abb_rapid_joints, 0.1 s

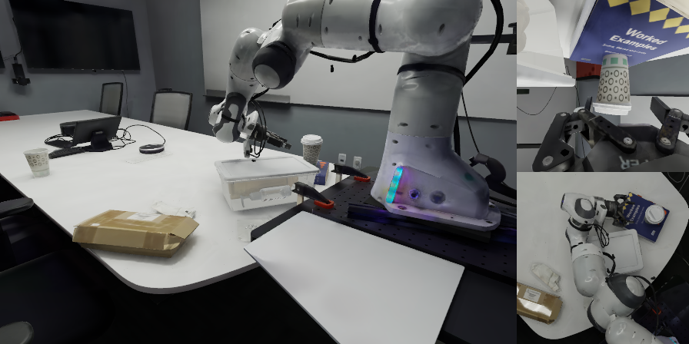R joints 8 83 -40 -58 -15 94 127, 535 -344 144, -65 -65 -39, 71 -70 -1, 88. Camera -113 623 431, 61 -72 -33, -76 -64 0
MoveAbsJ [8.4,83.0,-39.6,-57.8,-14.7,94.3,126.8], vmax, fine, tool0;
g_MoveTo 88.2;

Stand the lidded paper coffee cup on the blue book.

Stop;
